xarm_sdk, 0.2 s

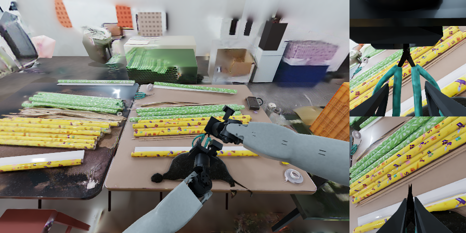R 674 -101 185, 75 11 -66, -26 -86 -44, 11. L 617 -65 145, 97 -21 -12, -24 -86 -44, 52. Base. Camera 155 61 694, 76 1 -65, 1 -100 -1
right.set_servo_cartesian([674.2, -101.4, 185.0, -146.0, -37.7, -39.1])
right.set_gripper_position(107)
left.set_servo_cartesian([617.0, -65.2, 145.5, -105.0, -62.7, -89.1])
left.set_gripper_position(491)
base.move(0.0, 0.0, 0.0)

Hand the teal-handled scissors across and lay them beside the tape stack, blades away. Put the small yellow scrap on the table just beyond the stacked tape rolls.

right.set_servo_cartesian([673.4, -101.4, 183.3, -146.0, -37.7, -39.1])
right.set_gripper_position(0)
left.set_servo_cartesian([617.0, -65.2, 145.3, -105.0, -62.7, -89.0])
left.set_gripper_position(500)
